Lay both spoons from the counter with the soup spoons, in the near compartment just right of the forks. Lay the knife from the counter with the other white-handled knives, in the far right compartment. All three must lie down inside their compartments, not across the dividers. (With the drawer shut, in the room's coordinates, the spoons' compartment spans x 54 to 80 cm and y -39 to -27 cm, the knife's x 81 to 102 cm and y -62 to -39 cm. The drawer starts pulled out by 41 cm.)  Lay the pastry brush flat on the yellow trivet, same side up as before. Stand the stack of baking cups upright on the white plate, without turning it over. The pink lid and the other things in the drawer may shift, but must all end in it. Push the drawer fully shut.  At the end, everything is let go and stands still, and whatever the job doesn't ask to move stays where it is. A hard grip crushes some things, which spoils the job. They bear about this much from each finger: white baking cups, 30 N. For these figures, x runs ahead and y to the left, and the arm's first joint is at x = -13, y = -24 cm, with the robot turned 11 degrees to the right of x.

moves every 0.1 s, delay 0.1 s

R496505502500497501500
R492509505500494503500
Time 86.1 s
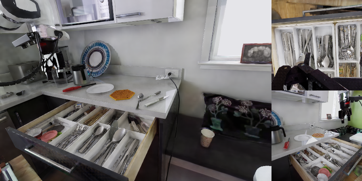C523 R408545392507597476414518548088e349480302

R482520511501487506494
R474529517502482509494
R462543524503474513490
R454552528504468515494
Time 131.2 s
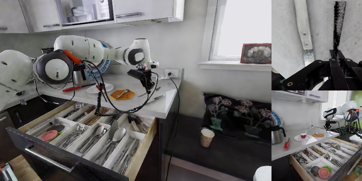C523 R516594460512599509446499584008e419525374

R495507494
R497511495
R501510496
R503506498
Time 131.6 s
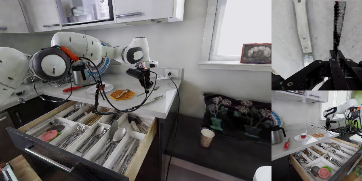C523 R514594459510599508446499584008e417522373

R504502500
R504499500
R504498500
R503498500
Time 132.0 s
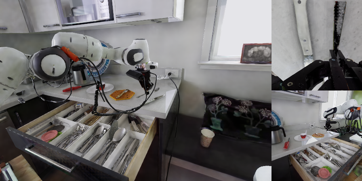C523 R514595459511599507446499584008e417522373

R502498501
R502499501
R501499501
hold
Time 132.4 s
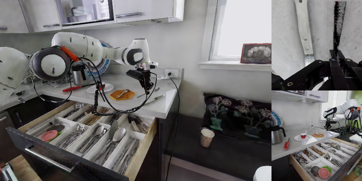C523 R514595459511599507446500584008e417522373

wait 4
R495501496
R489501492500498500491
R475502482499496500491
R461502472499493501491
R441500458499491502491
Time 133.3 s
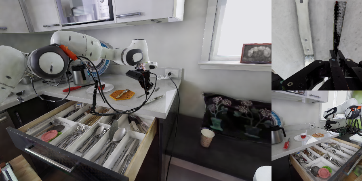C523 R513595458512599507444501583008e415518372

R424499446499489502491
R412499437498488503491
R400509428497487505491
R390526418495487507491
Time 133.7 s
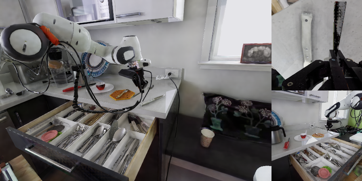C523 R503588451516598511436502577008e405502365

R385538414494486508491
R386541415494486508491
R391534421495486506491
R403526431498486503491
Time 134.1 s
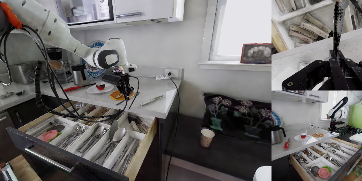C523 R478594431508599507427501568008e392486350

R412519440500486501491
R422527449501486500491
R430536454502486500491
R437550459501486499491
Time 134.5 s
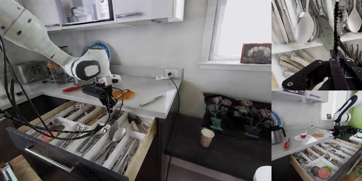C523 R455603415504600505418501558008e381479338

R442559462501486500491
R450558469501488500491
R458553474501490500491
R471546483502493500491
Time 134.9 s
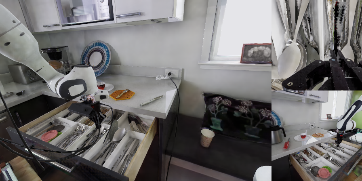C523 R441619404503600504412501547008e379478335

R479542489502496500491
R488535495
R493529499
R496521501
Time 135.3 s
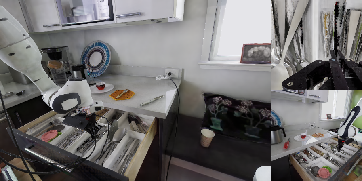C523 R434633398503600505409501541008e382480341

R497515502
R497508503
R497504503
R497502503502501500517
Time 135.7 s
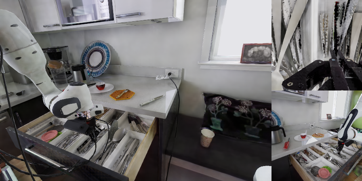C523 R433637398503600505409501541008e384481344

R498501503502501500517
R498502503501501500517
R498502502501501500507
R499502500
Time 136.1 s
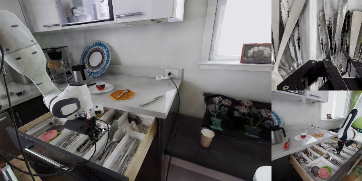C523 R433637398503600506409501541026e384481345

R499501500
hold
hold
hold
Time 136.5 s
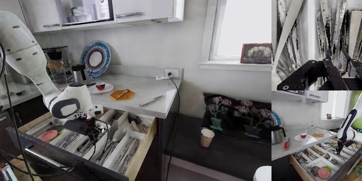C523 R433638399503600506409500542025e385482345

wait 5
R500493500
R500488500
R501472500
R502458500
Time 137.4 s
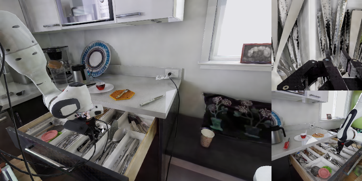C523 R433637399504600507409501542025e384481344

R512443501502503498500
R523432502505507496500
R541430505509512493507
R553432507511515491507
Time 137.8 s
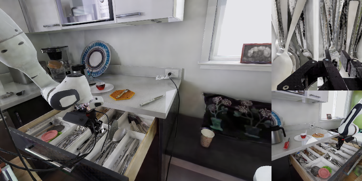C523 R437623401507599511410501544026e378478335

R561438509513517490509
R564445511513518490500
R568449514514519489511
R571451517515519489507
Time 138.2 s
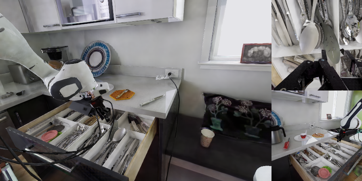C523 R455605405520595524418503558037e374476327

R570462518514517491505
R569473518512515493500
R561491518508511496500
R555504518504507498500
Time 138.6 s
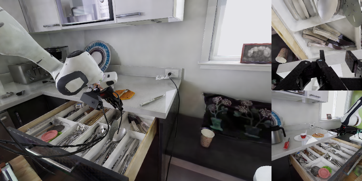C523 R474591408534588533429501571043e376476328

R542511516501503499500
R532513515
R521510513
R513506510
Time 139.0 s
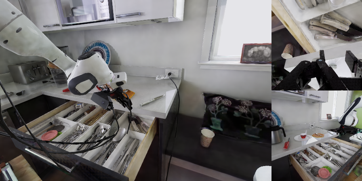C523 R485593411537587534433500574043e382478334

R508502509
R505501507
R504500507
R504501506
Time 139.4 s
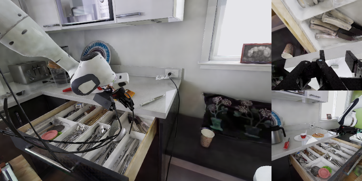C523 R487594412537587534433500574043e384479336

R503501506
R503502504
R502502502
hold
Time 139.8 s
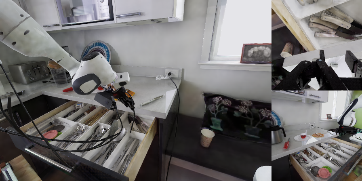C523 R488594413537586534432500574043e384479337

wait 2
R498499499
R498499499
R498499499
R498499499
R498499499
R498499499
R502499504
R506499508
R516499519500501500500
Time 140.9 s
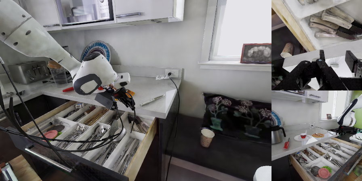C523 R488594413537587534432500574043e385480338

R526500528500502500500
R538503541500504500500
R548506549499505500500
R550508550499505500500
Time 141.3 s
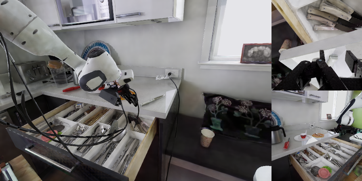C523 R493592421537586534433499574043e388482342

R549510546498505500500
R541510536498504500500
R533509527498504500500
R523507516498503499500
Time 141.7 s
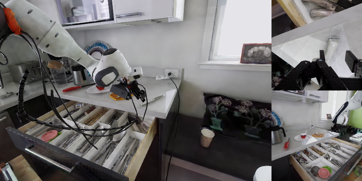C523 R504593433538586533435499576043e395488352

R515506509498503499500
R509505504
R505505501
R504505500
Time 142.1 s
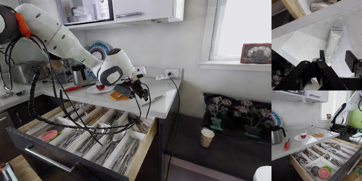C523 R508593437539586533436500577043e397490355

R504505499
R503505500
R502504500
R501502501
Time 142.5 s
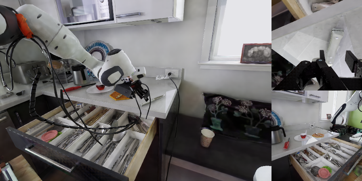C523 R509594436539587531437501577043e398491356

hold
hold
hold
hold
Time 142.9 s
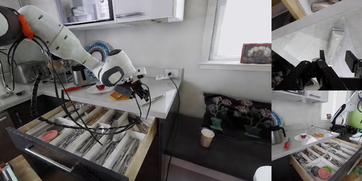C523 R509594437539587531437501578043e398491357

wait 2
R500502500
R500504501
R502510504
R503515507
R504519508501501500500
R504521509
R504518508
